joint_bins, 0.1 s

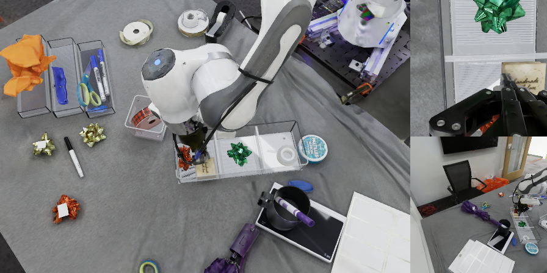R joints 4 44 -10 -99 27 132 13, 623 -11 39, -13 23 -96, 61 78 11, 0. Camera 863 257 863, -30 -34 -89, -75 66 0

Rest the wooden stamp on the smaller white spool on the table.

128 127 128 128 128 127 128 0
